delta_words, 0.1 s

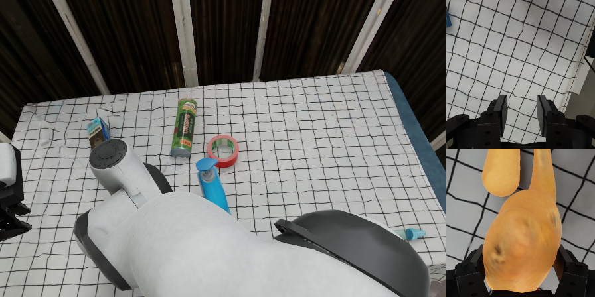R -203 778 251, 0 100 0, -91 0 -43, 57. L -381 539 160, 0 100 0, 39 0 -92, 28. Camera 851, 0 87 50, 100 0 0

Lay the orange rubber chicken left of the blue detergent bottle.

R left 1 down 7 near 8 tipaway 0 close 39 L close 1
